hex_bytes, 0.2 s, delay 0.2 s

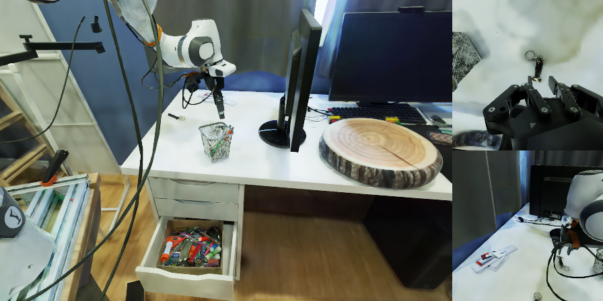R -22 425 859, 16 99 0, -14 2 99, 39. Camera 500, 0 58 82, 100 0 0

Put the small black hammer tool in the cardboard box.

81580288380080080090D
